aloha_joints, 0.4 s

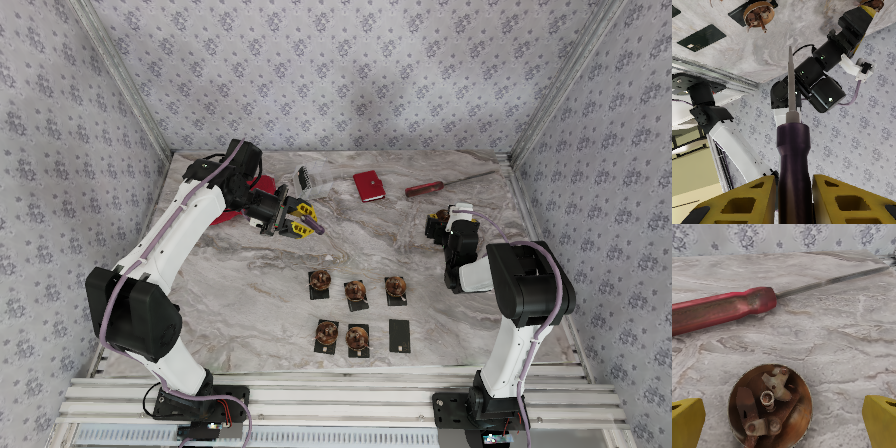R joints 5 114 40 54 12 3, 474 -298 49, 93 -13 -35, -12 -99 3, 79. L joints -17 99 93 -66 58 -91, 312 71 256, -6 -86 -51, 92 -25 31, 17. Camera -82 12 868, 54 1 -84, 3 -100 1
[-0.288, 1.724, 1.626, -1.149, 1.012, -1.583, 0.18, 0.081, 1.983, 0.690, 0.935, 0.211, 0.046, 0.84]

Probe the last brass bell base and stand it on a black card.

[-0.288, 1.724, 1.626, -1.149, 1.012, -1.583, 0.00, 0.048, 2.080, 0.732, 1.045, 0.091, -0.005, 0.84]
